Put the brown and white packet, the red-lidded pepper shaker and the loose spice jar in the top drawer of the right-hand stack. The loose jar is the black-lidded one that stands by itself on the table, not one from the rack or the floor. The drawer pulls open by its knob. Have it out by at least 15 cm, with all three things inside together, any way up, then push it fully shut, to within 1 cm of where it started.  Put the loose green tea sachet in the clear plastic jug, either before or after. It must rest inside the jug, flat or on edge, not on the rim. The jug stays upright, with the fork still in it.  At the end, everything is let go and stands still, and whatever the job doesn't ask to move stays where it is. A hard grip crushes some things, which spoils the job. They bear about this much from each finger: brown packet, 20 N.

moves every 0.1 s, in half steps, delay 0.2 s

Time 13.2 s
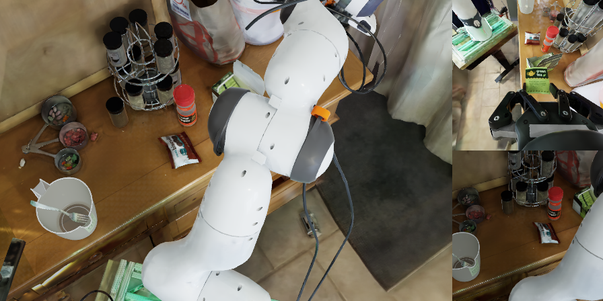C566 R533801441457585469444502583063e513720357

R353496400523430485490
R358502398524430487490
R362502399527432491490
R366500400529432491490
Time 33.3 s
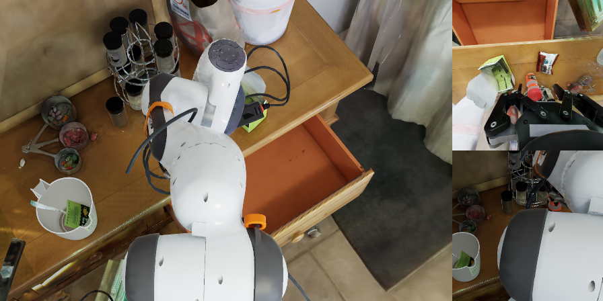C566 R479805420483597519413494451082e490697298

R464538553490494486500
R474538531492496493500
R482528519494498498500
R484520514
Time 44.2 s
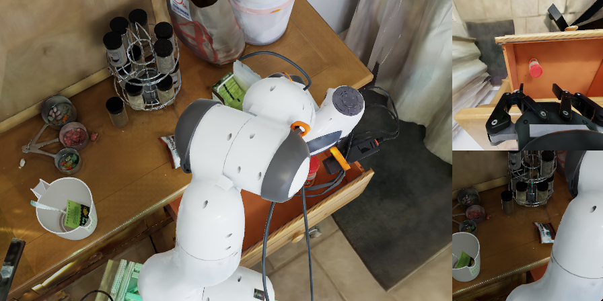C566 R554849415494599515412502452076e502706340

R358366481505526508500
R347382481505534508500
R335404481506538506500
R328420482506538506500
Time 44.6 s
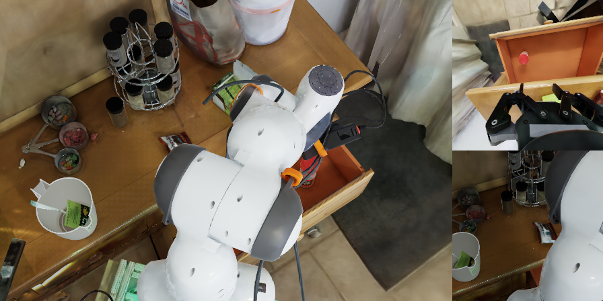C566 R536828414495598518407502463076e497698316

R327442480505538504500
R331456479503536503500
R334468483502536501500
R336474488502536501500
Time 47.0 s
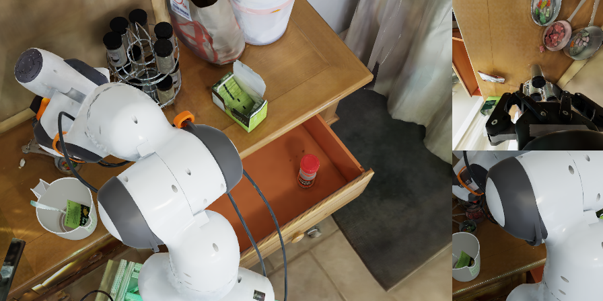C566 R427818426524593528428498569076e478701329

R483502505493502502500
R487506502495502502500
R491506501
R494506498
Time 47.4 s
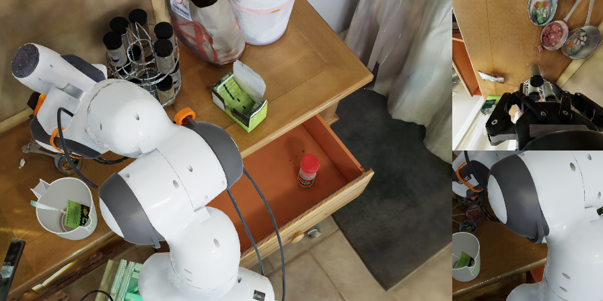C566 R425817427525593526428500570076e478701330

R499502497
R499498496
R501496496
R501496496
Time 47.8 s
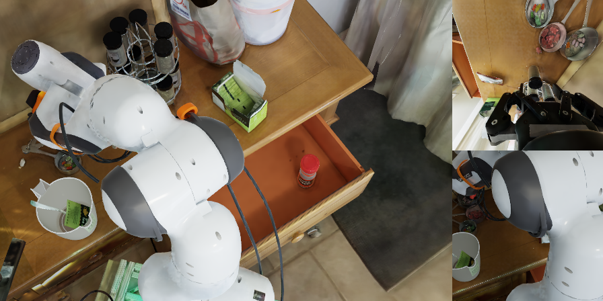C566 R424819427524594524429500570076e479702332

R503496497
R503496497
R505496498
R505496498
R505496498
R503496497
R503498497
R503500497
R503502497
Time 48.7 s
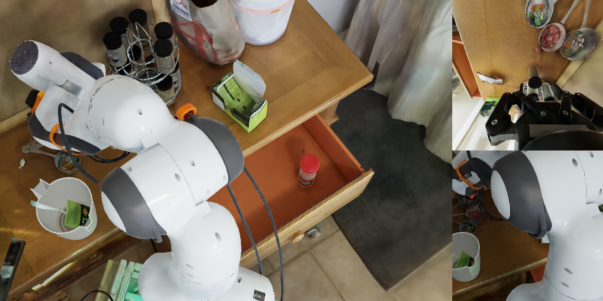C566 R424818427524594525429500570076e479702332

R501504496
hold
hold
hold
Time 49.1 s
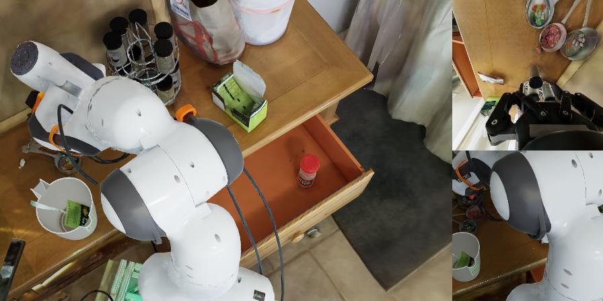C566 R425818426525594525429500570076e479701331

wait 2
R505518508
R512538515
R518558521
R517572530
R511580529
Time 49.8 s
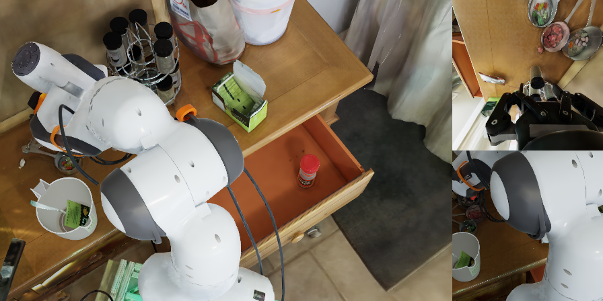C566 R427820427526594524429501571076e479702333

R504580529
R496560524
R491540520
R488522517
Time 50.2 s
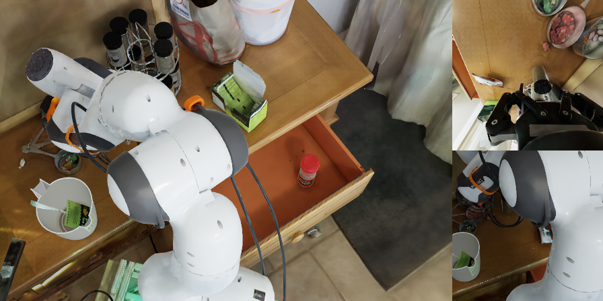C566 R431829429526594524430501571076e481704338

R485510518
R488508515
R491506512
R497506508
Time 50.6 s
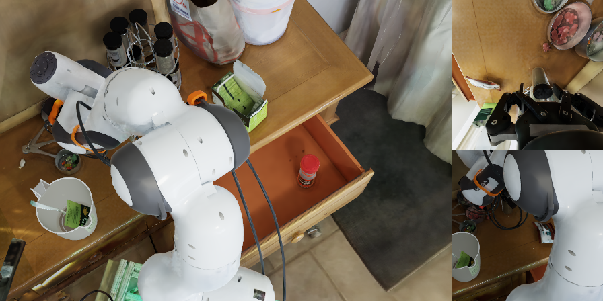C566 R429831430525594525429500570076e481705342

R499504504
hold
hold
hold
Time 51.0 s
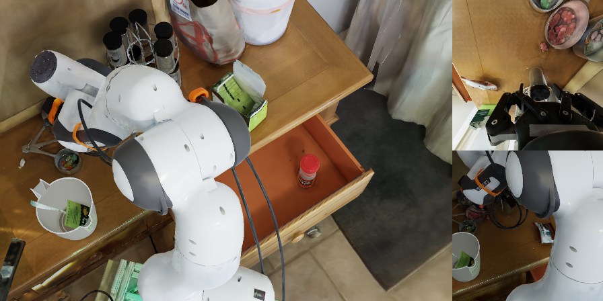C566 R429833431524594525429500570076e481706343

hold
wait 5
R503498499500500500460
R503498499500500500460
R503498499500500500460
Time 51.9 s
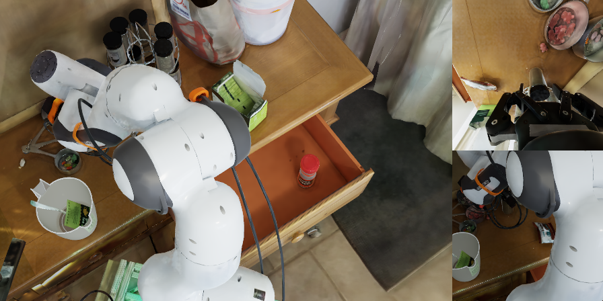C566 R429833431524594525429500570073e481706343

R503498499500500500460
R503498499500500500469
R503498499500500500478
R507474492497498501479
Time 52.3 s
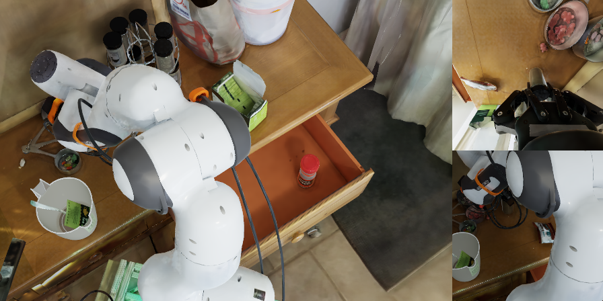C566 R429833431524594525429500570044e481706343

R512450485497496501479
R539430452495492502490
R563418419495488502490
R596418392495486502490
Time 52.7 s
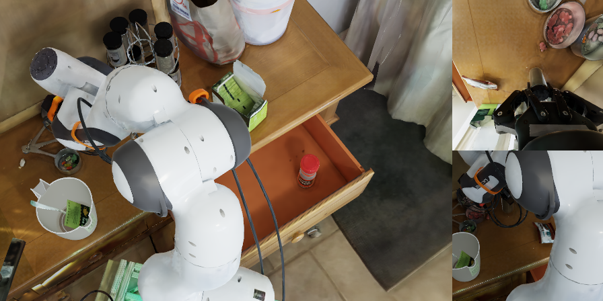C566 R429829430522595523429499570044e480704337

R622420380498484499490
R645428382501482498490
R657436389502482501490
R664452400501482503490
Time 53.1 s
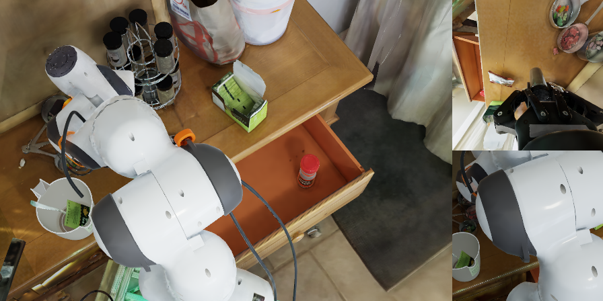C566 R441819416517597518424501565044e477699313

R664468406501484504490
R666492422499486504490
R665510432498486506490
R663530450498488506490
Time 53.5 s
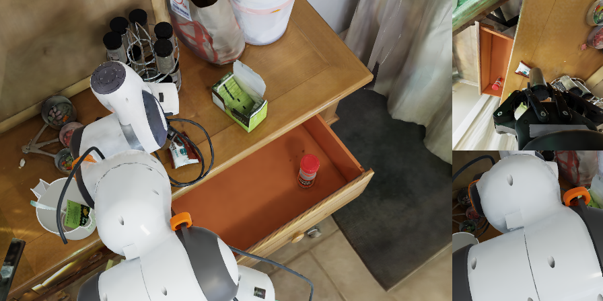C566 R467813404516597519420501560044e476700287

R659544466498488506490
R661556484496488505490
R665564496495488502490
R666570505495488502490
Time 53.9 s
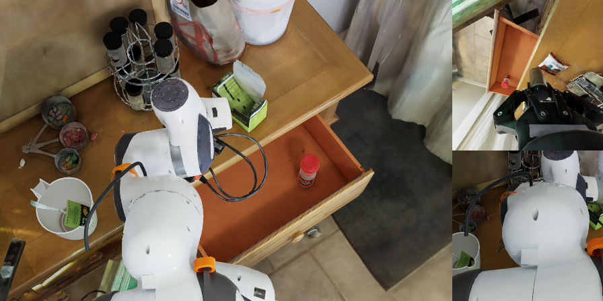C566 R491817398513597519418499558044e479701281

R666578511493490502490
R661592513491490501490
R658602517490488503490
R641626521490488503490
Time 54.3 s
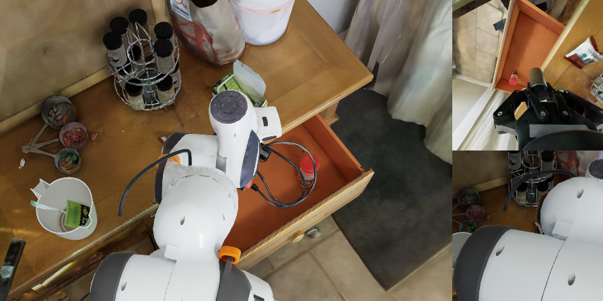C566 R516825397512597520417499555044e483699292

R630644523490490503490
R601672521489490500490
R576690519489490500490
R547704517491492501490
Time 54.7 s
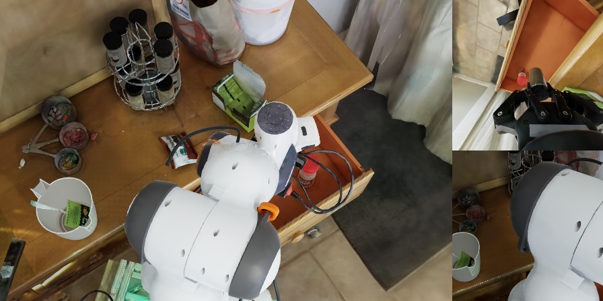C566 R534841398510598519415498553044e494699314

R529712515493494502490
R519704513493494502490
R512696513493496502490
R510666514496496501490
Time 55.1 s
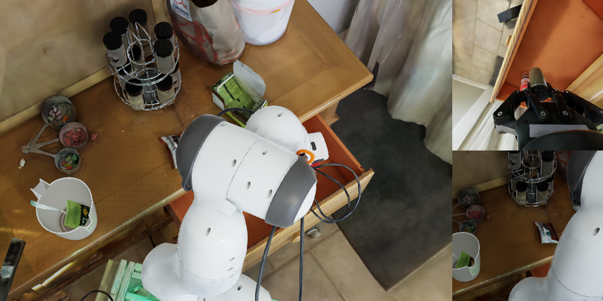C566 R539866399509598517414499550044e507708341

R510638514
R510600512
R511572510
R510552508
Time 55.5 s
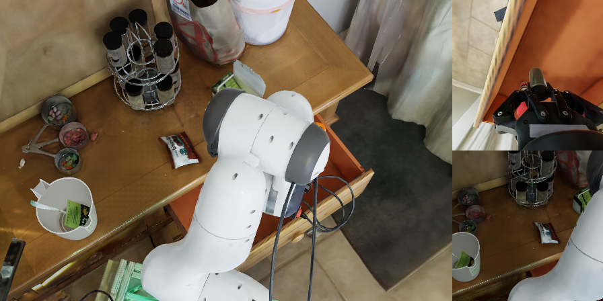C566 R539886399508598516413499549044e515723360

R509542505
R508532503
R506526502
R504520501
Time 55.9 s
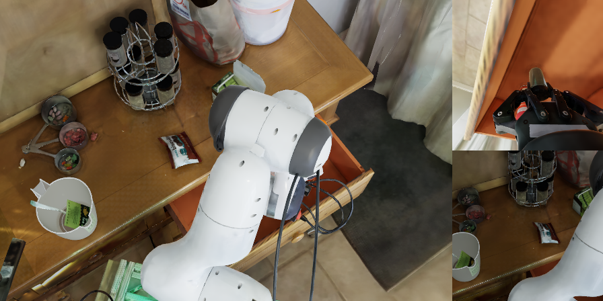C566 R540892400508598516413499549044e516728364

R504516501
R503514499
R503514499
R503514499
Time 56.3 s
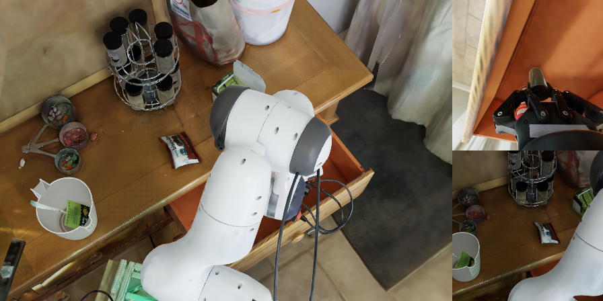C566 R540892400508598516413499549044e517730365

R502510501
R502506501
hold
hold
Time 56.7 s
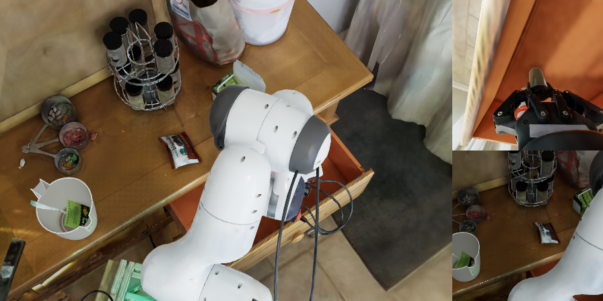C566 R540894400508598515413500549044e517731366

hold
hold
hold
hold
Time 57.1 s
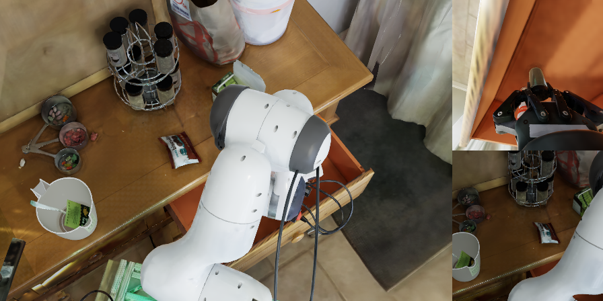C566 R540894400508598515413500549044e517731367

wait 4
R498496499500500500524
R498496499500500500524
R498496499500500500524
R498496499500500500515
R499470497498500499506
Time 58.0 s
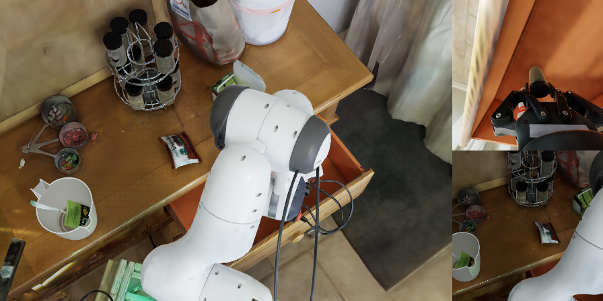C566 R540894401508598516413500549061e517731367

R499444497
R498402495
R495366490
R492334487495498502500
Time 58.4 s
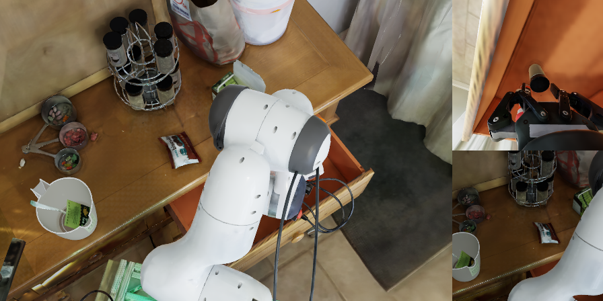C566 R541890402509598517413500549067e515726362

R490314481
R474308478
R461308471497496501500
R431326467493478502519
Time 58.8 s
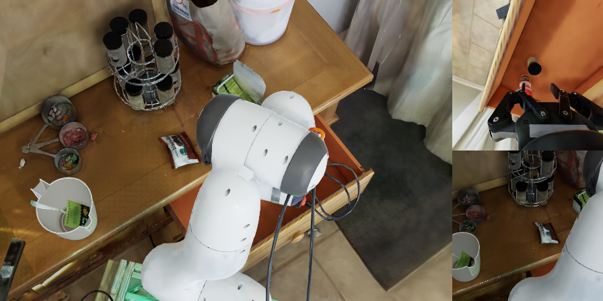C566 R541867404508598516413499549067e508711345

R407346464490460503519
R374374465486440503517
R354396469486426503507
R336422473486420503500
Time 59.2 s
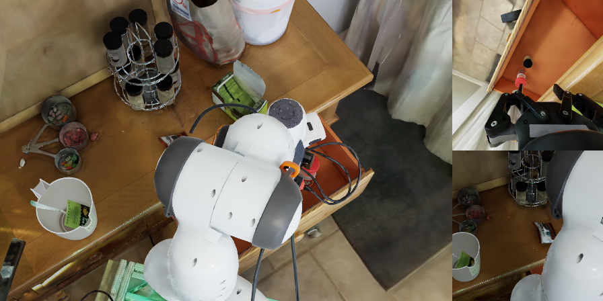C566 R531843402506599514407501536087e495699321

R326440475485418505500
R325454484486424503500
R327460491486430503500
R333466503489444502500
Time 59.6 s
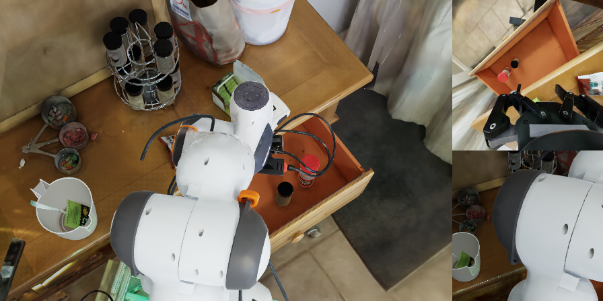C566 R507833400502600508400502498087e485697305

R335470515490454503500
R342474526492462505500
R346478532490466505500
R375496529488466504500
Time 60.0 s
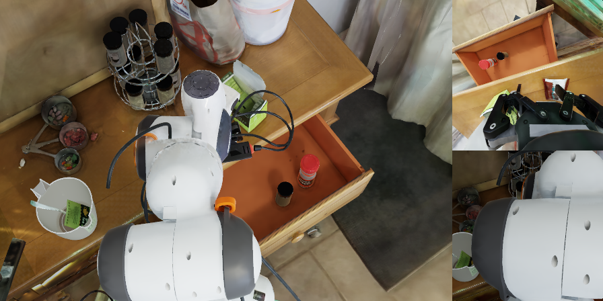C566 R483828401502600506404504472087e482697300

R398514525486464503500
R434522517488474504500
R462522512488482504500
R480516510490488503500
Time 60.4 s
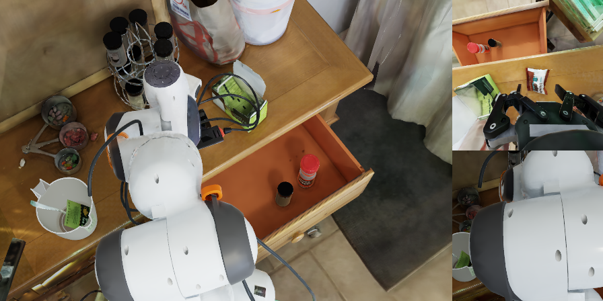C566 R468827404502600504410503458087e481697302

R484510509492490504500
R487506508495492502500
R487506506495492502500
R488504504495494502500
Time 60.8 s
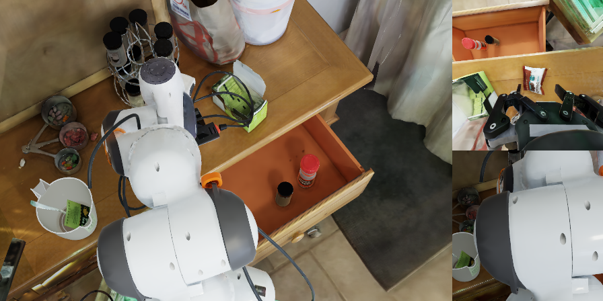C566 R467828405501600502411502455087e482697306

R490504503495496502500
R493502502
hold
hold
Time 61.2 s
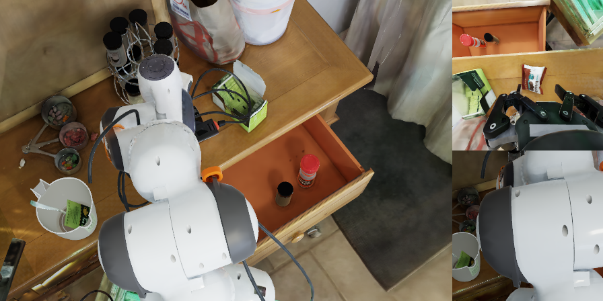C566 R466829405501600500412501452087e482697308

hold
hold
hold
hold
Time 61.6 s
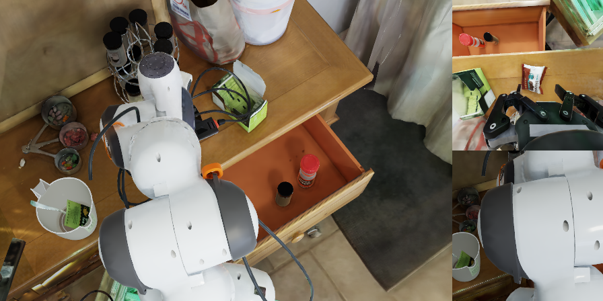C566 R466829406500600500412500452086e482697309

hold
hold
hold
hold
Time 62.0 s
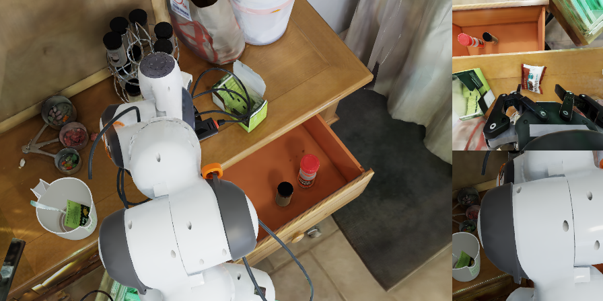C566 R465829406500600500412500453086e482697309

R503516497
R506534496
R506550496
R504564499
R506572506
R509576510
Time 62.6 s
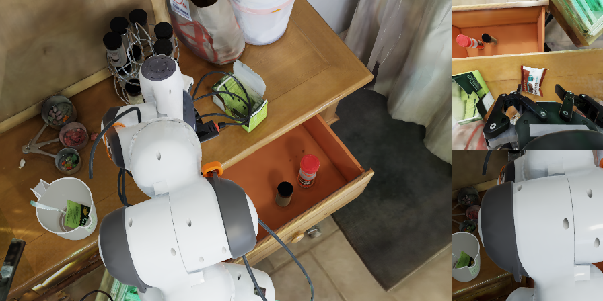C566 R466832404500600499412499453086e482697311

R512572513
R510568514
R508560513
R504552512
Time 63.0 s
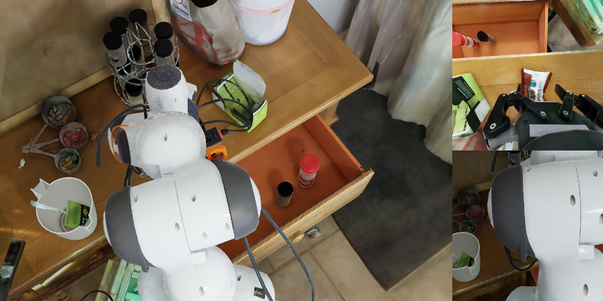C566 R468841405499600498412498452086e483698318

R502538511
R500526511
R498516510
R498512510505504498500
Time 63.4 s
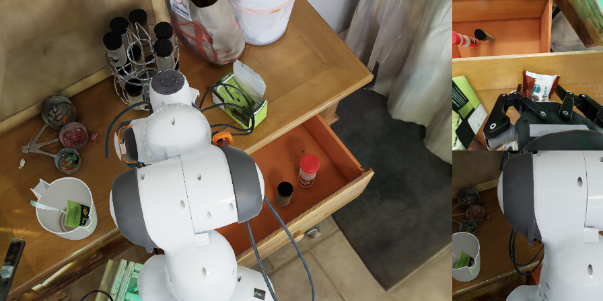C566 R468846405499600498412498452086e484699324

R498510510505504498500
R499510508
R499510504
R499506502
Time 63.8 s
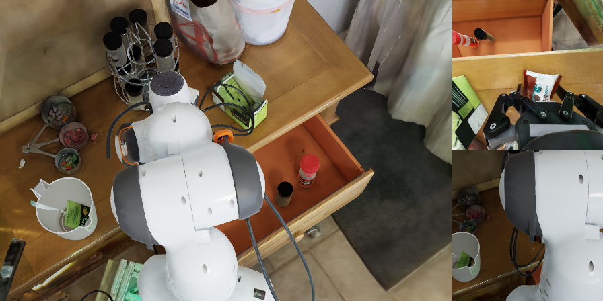C566 R468847406500600500412500453086e485699325

hold
hold
hold
hold
